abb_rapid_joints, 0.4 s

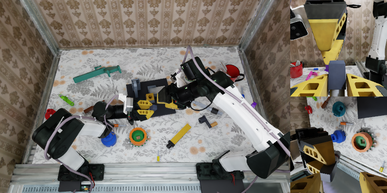R joints 30 77 80 -62 -36 43, 210 -56 270, 3 71 -71, 1 -71 -71, 44. L joints -40 92 25 89 53 -15, 196 -7 247, -3 -98 22, -100 2 -3, 18. Camera -161 0 965, 50 2 -87, 0 -100 -2
T_ROB_R: MoveAbsJ [30.4,77.1,79.7,-61.9,-35.6,42.5], vmax, fine, tool0;
T_ROB_R: g_MoveTo 44.4;
T_ROB_L: MoveAbsJ [-39.8,91.9,24.9,88.5,52.9,-15.0], vmax, fine, tool0;
T_ROB_L: g_MoveTo 17.9;

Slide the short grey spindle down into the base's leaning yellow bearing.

T_ROB_R: g_MoveTo 44.1;
T_ROB_L: MoveAbsJ [-39.9,91.6,25.3,81.7,52.5,-14.2], vmax, fine, tool0;
T_ROB_L: g_MoveTo 0.0;
